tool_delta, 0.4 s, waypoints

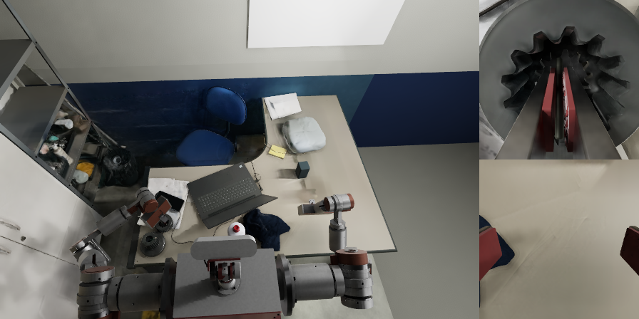R 370 1301 570, -3 95 30, 100 2 5, 84. L -404 1395 552, 11 99 -7, -56 0 -83, 4. Camera 1428, 1 82 57, 100 -1 0

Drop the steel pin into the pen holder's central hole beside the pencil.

R505436478504498485457 L503506464496501489496
